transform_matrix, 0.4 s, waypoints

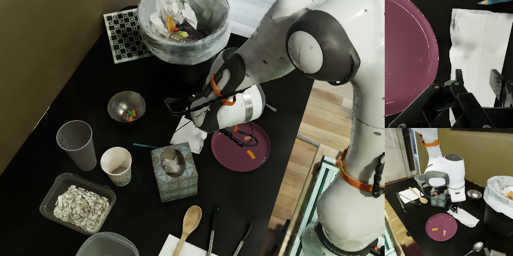R 461 -210 71, 23 0 -97, 96 14 23, 40. Camera 186 428 1164, 23 -47 -85, -90 -44 0
matrix: -0.135 0.964 0.228 0.461 0.990 0.138 -0.001 -0.210 -0.032 0.226 -0.974 0.071; gripper: 0.040

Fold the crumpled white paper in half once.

matrix: -0.139 0.964 0.226 0.440 0.990 0.142 0.001 -0.185 -0.031 0.224 -0.974 0.155
